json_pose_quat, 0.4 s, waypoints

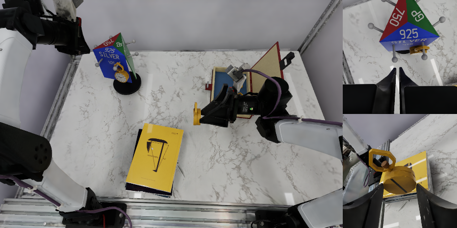R 280 -33 191, 2 100 0, 80 -2 -60, 51. L 460 338 287, 71 -23 -67, -31 -95 0, 4. Camera -3 24 704, 48 7 -87, 5 -100 -5
{"right": {"position": [0.280, -0.033, 0.191], "rotation": [0.628, -0.638, -0.308, -0.322], "gripper": 0.051}, "left": {"position": [0.460, 0.338, 0.287], "rotation": [0.064, 0.902, -0.146, 0.401], "gripper": 0.004}}

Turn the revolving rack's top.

{"right": {"position": [0.281, -0.033, 0.191], "gripper": 0.038}, "left": {"position": [0.500, 0.361, 0.237], "rotation": [0.037, 0.922, -0.104, 0.372], "gripper": 0.000}}
